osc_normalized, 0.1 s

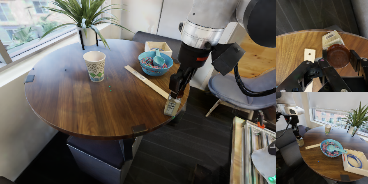R 452 140 106, 0 0 -100, 19 98 0, 43. Camera 414 514 400, 33 -67 -67, -85 -52 10

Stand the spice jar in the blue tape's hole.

[0.034, -0.058, 0.077, 0.000, 0.000, 0.000, 0.92]
